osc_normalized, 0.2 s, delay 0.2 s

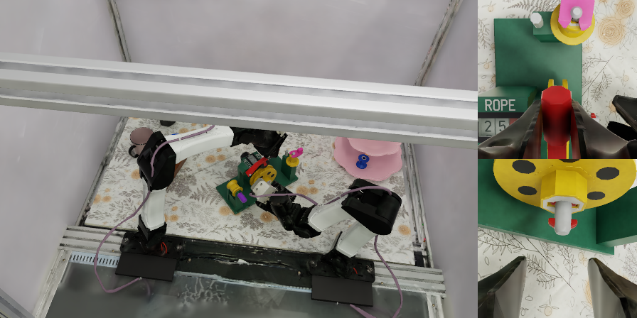R 216 -77 75, 84 42 -35, 55 -58 61, 46. L 300 -60 195, 46 -54 -71, -76 -65 0, 18. Camera -585 -59 1262, 62 8 -78, 13 -99 0

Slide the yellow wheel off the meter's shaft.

[0.000, 0.004, 0.006, 0.006, -0.007, -0.005, -0.09, 0.000, 0.000, 0.000, 0.000, 0.000, 0.000, 1.00]
